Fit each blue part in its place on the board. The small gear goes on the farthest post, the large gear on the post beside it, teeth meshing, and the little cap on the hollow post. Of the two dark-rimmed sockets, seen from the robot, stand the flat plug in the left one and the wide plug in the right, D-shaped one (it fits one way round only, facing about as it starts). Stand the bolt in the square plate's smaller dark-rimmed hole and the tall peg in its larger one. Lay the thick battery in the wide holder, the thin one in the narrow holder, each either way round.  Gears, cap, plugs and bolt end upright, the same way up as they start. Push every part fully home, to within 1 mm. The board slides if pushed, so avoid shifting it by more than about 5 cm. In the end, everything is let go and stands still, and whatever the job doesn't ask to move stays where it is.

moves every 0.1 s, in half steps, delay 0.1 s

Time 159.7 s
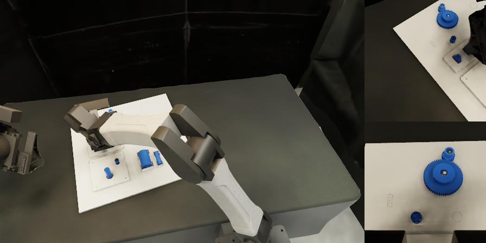C550 R438672371475572564594502534010 L400643338519574564595501470074

R507506496
R506506497
R506506497
R506506497
R506506497
R506506497
R506506497
R506506497
R506506497
R504502499
R501498499
R501498499500500497514
R501498499500500497513
R501498499500500497513
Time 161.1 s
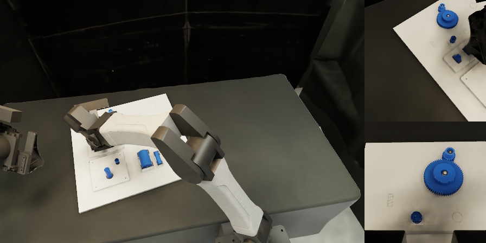C550 R438672371476573564594501534016 L400643338519574564595501470074

R493490502
R493490502
R493490502
R493482502
R493476502501500504500
R494464503503500508500
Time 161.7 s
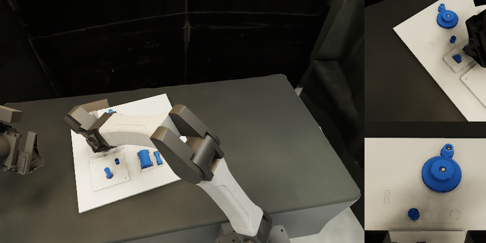C550 R439673370477573564594499535023 L400643338519574564595501470074

R492450503504500513500
R499440501504498513500
R506428500504498513500
R534408485503490511500
R560388472503484514500
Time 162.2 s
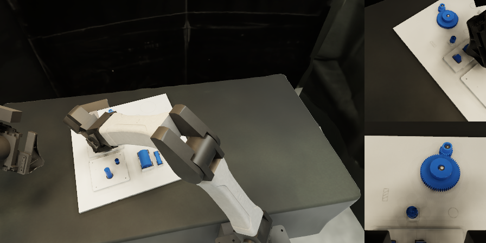C550 R440673370477574563593499535023 L400643338519574564595501470074

R593378456503476511500
R614372457506472511500
R603372460506468520500
R594378458506464523500
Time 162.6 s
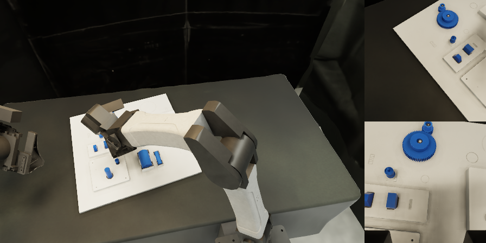C550 R459665360476579557589495545022 L400643338519574564595501470074

R591386452506462520540
R594394446505460518540
R594402446503460517539
R595410445502462516517
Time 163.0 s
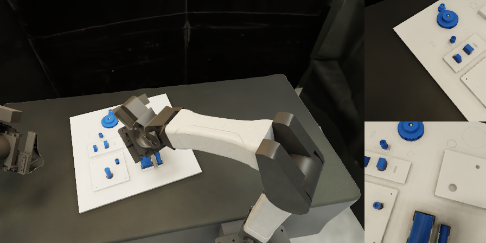C550 R479653351467580551581496559064 L400643338519574564595501470074

R571426455503468514505
R549442464503472514500
R518458479504480515500
R501466490504486515500
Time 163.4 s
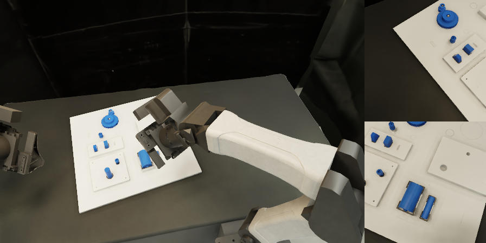C550 R493646345461581544572498569075 L400643338519574564595501470074

R489466497507492518500
R485462504510496521500
R483460509510498521500
R483460509512498522500
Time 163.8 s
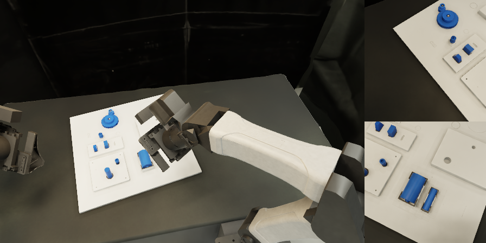C550 R494646343461583540570498572075 L400643338519574564595501470074

R482462510512498520500
R483470512512500517500
R482482513509500511500
R486492512504500507500
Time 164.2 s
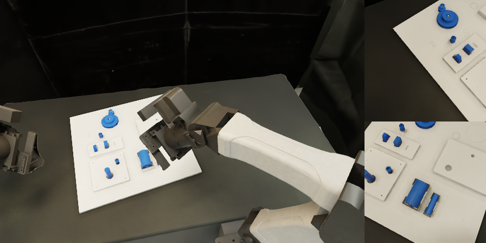C550 R493642343455579543569500572075 L400643338519574564595501470074

R493496507
R497500503
hold
hold
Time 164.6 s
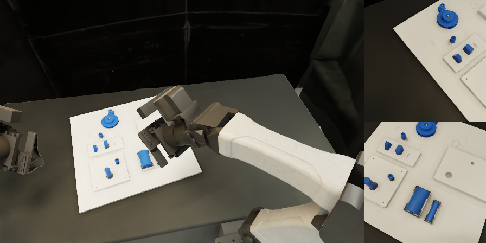C550 R492641344453576544569501572075 L400643338519574564595501470074

hold
hold
hold
hold
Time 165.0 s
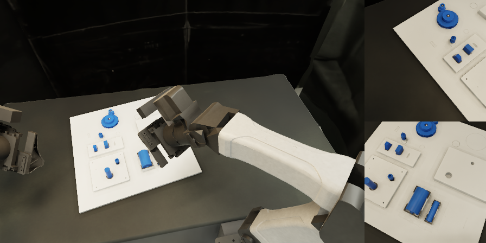C550 R492641344453576544569501572075 L400643338519574564595501470074

hold
hold
hold
hold
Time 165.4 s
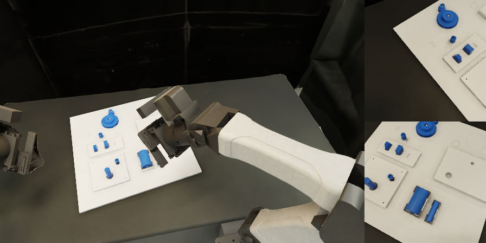C550 R492641344453576544569501572075 L400643338519574564595501470074

hold
hold
hold
hold
